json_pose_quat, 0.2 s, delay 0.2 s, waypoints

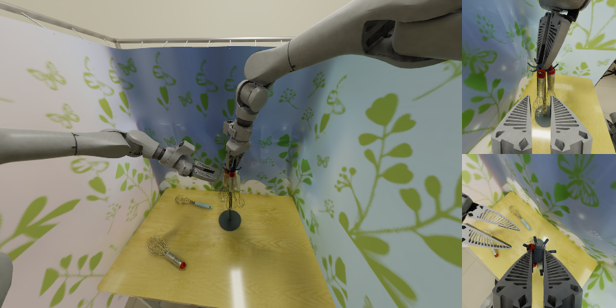R 555 16 412, 22 16 -96, 59 -81 0, 26. L 546 114 367, 20 -76 -61, -98 -20 -7, 50. Base. Camera 48 23 775, 87 0 -50, 0 -100 0
{"right": {"position": [0.555, 0.016, 0.412], "rotation": [0.045, -0.941, -0.308, -0.131], "gripper": 0.026}, "left": {"position": [0.546, 0.114, 0.367], "rotation": [0.254, 0.686, -0.580, 0.359], "gripper": 0.050}, "base": [0.000, 0.000, 0.000]}

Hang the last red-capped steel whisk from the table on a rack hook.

{"right": {"position": [0.554, 0.016, 0.411], "rotation": [0.045, -0.941, -0.310, -0.131], "gripper": 0.020}, "left": {"position": [0.546, 0.116, 0.371], "rotation": [0.244, 0.689, -0.586, 0.350], "gripper": 0.052}}
